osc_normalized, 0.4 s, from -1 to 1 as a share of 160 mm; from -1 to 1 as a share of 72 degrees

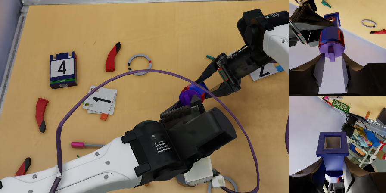R 353 -36 147, -30 82 -49, -71 -54 -46, 31. L 289 -13 207, 63 -19 -76, -21 90 -39, 34. Camera 2 -2 854, 43 12 -90, 6 -99 -10

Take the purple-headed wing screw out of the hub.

[0.000, 0.000, 0.000, 0.000, 0.000, 0.000, 0.61, -0.001, -0.002, -0.001, 0.000, 0.000, 0.000, 0.19]
